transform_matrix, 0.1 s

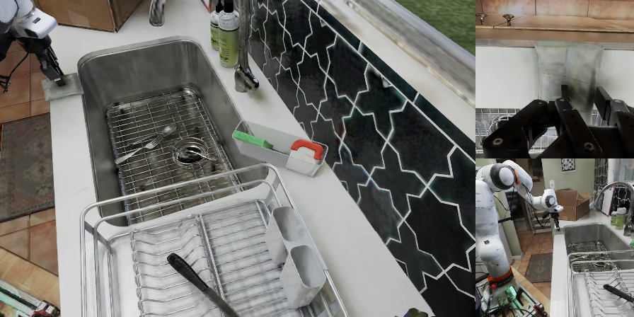R 583 88 282, 11 -5 -99, 71 71 4, 35. Camera 11 -739 920, 59 26 -76, 40 -92 0
matrix: -0.698 0.707 0.112 0.583 0.706 0.706 -0.055 0.088 -0.118 0.041 -0.992 0.282; gripper: 0.035

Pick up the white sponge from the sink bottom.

matrix: -0.697 0.708 0.111 0.583 0.707 0.705 -0.055 0.088 -0.117 0.040 -0.992 0.282; gripper: 0.037
